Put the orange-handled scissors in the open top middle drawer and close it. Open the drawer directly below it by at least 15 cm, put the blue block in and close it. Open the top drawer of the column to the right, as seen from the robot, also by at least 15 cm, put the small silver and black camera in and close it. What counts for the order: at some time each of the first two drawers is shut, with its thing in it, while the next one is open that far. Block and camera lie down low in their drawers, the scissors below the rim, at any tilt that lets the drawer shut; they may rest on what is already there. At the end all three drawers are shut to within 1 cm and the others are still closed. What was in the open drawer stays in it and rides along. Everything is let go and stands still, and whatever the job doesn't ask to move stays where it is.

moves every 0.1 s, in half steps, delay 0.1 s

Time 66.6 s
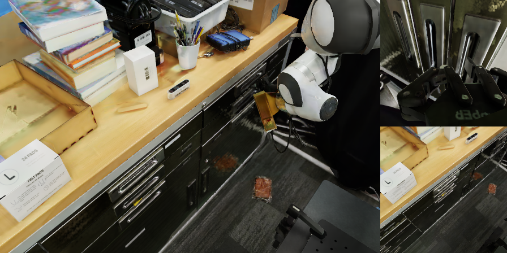C546 R560677465462547579462414533025e574547356

R473520527
R472524529
R473526530
R477524528
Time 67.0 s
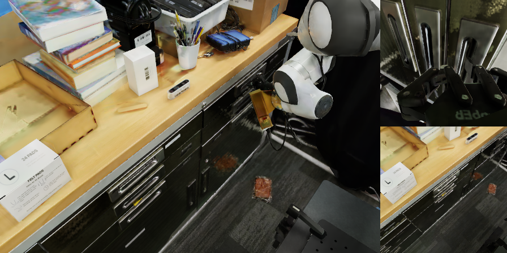C546 R557677468461547579462414533025e573549356

R480522525e498532513
R479518522e499528512
R480514520
R489512519
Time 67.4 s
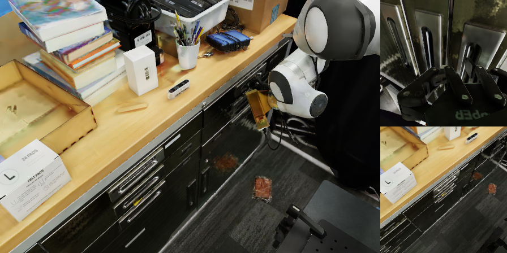C546 R555680469461549578462414534025e573552357

R493512517
R497514515
R498516513
R499520512
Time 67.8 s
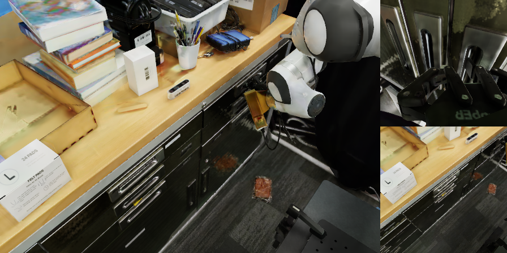C546 R554680470461549578462414534025e573553358

R500524510
R501530508e512528514
R503534507e514530515
R508540503
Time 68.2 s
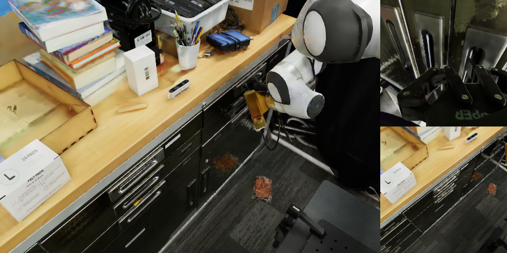C546 R554681470461548578463414534026e573554358

R513548499
R521554491
R530560482
R542564473
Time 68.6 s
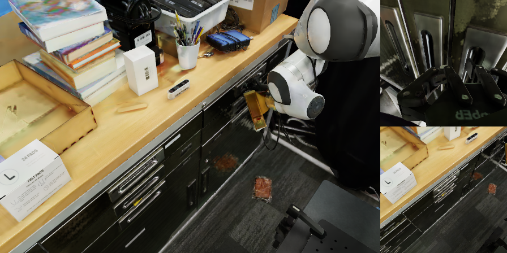C546 R554681470460547579463413534026e575554359

R553566461
R570566447e536516511
R585566433497504493500e543506509
R604566417496504492500
